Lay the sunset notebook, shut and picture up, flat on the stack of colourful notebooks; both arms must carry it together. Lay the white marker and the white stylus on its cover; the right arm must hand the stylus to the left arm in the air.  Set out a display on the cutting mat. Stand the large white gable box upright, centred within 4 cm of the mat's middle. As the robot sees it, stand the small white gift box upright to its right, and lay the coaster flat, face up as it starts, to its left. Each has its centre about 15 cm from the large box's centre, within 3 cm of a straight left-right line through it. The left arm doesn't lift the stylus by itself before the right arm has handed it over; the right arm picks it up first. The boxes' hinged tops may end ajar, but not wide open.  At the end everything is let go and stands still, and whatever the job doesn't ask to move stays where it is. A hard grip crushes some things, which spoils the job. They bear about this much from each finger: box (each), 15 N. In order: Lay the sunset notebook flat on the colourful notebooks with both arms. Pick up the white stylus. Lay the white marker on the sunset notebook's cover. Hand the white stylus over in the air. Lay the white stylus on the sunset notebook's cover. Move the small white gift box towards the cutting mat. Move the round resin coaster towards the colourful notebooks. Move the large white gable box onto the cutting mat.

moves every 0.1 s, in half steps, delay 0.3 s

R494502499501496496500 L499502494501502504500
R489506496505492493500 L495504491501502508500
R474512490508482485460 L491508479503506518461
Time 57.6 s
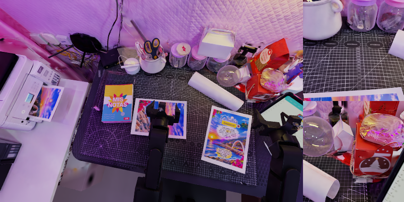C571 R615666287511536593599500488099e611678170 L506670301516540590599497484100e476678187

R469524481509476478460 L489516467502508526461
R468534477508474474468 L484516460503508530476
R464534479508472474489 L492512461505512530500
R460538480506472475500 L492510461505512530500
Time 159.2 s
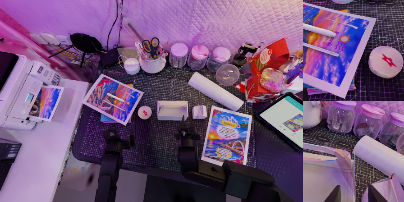C571 R532671282508527596597477498025e596667221 L457676275509551586599500490090e436652158

R548468460489504522500e529526441
R542480469493504517500e519528436
R532496471490506516500
R525498480491504509500
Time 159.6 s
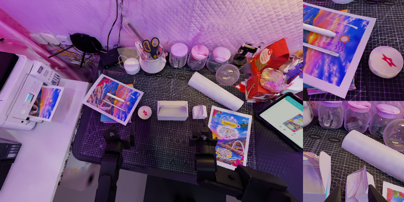C571 R544660276506534594599489497025e605668216 L457676275509551586599500490090e436652158

R522496486493504507500
R518500485493502507500e499518454
R516504485495502505500e494522446
R517512481491504509500
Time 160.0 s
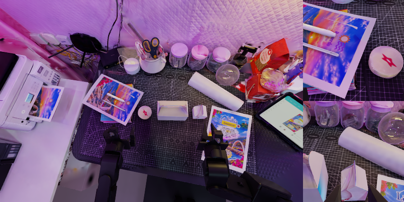C571 R549658273506538592600497495025e608671209 L457676275509551586599500490090e436652158

R512502486493504507500
R515498490495504507500
R513502490e490514461
R507508491e490514461
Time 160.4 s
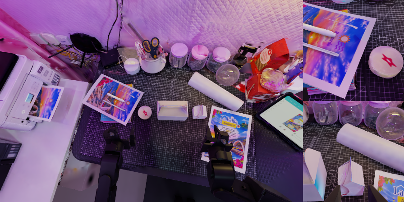C571 R551657271504540591600500495025e608673204 L457676275509551586599500490090e436652158

R504518487492502503500
R497510494
R497506496
R497506496
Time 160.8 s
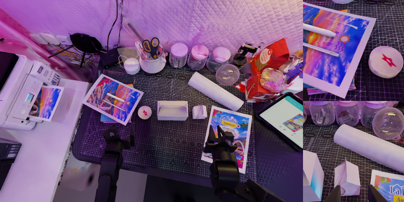C571 R553657271505541591600500494025e608674201 L457676275509551586599500490090e436652158

R499506496
R497506496
R498502498
hold
hold
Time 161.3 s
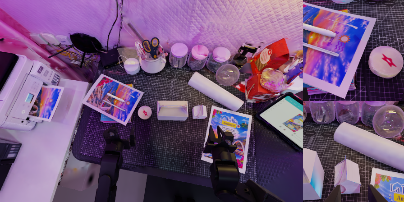C571 R554657270505542591600500494025e608675201 L457676275509551586599500490090e436652158

hold
hold
hold
hold
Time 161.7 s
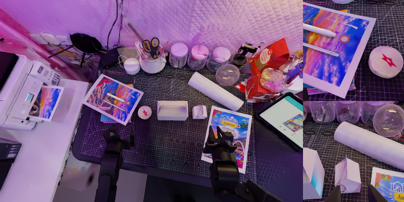C571 R553657270505542591600501494025e608675200 L457676275509551586599500490090e436652158

hold
hold
hold
hold
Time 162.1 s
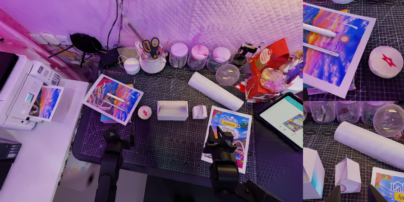C571 R553657270505542591600501494025e608675200 L457676275509551586599500490090e436652158

hold
hold
hold
hold
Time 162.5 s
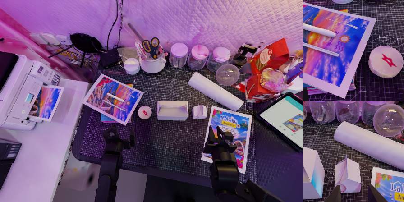C571 R553657270505542591600501494025e608675200 L457676275509551586599500490090e436652158

done
